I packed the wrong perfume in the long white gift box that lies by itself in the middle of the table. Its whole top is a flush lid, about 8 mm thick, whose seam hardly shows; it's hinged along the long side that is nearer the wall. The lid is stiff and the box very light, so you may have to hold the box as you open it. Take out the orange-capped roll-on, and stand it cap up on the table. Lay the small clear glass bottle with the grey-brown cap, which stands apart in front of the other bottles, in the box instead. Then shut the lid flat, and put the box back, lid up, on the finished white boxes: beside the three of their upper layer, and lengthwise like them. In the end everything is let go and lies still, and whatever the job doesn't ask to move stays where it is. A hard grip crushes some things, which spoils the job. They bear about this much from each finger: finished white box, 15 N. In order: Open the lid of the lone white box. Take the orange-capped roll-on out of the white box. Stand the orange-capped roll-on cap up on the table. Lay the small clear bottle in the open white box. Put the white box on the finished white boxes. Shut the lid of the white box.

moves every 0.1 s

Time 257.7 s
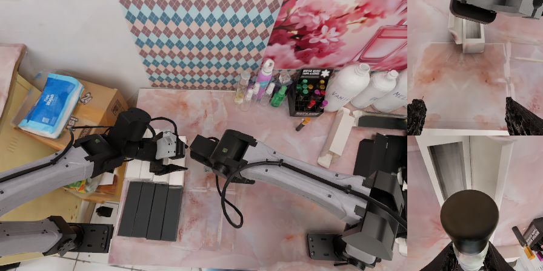C568 R532656292539588527503470595023 L485653295580560499500499400066

R524504491496500485500
R524506491496499485500
R524504491496499486500
R524501491496499487500
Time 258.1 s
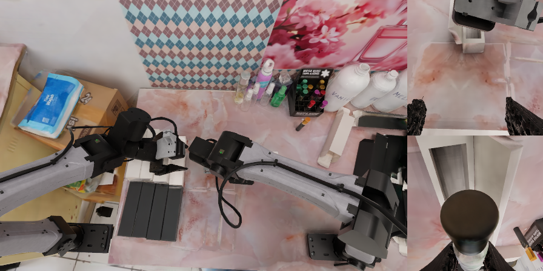C568 R532658292540588526502471596023 L485653295580560499500499400066

R524500492497499487500
R524500492497499487500
R524500492497499487500
R524499492497499487500
R521498493497500489500
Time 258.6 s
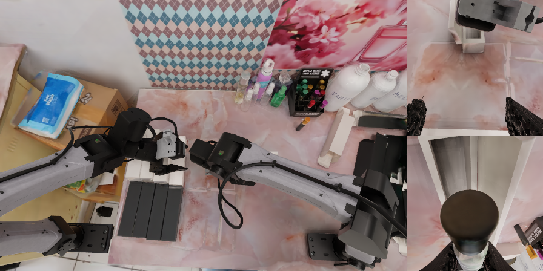C568 R534659292543586526501471596023 L485653295580560499500499400066

R518497493497500491500
R514497494497500493500
R510497495497500494500
R506497497498500497500
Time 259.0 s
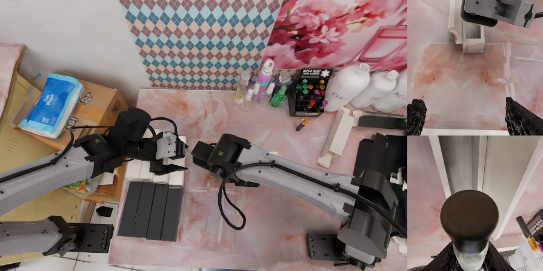C568 R538658290549584524499473596023 L485653295580560499500499400066

R503499499
R500499500
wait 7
R498512503497500500500
R498525506494500500500
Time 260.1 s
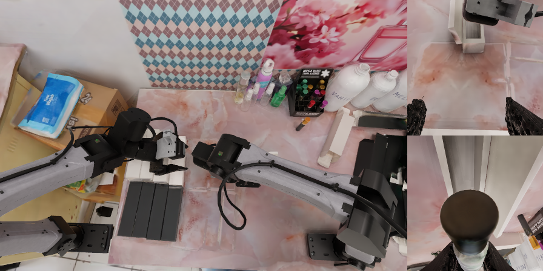C568 R538659290550583524498474596023 L485653295580560499500499400066

R497534506493500501500
R496539507493500501500
R497536506495500502500
R495533505497500503500
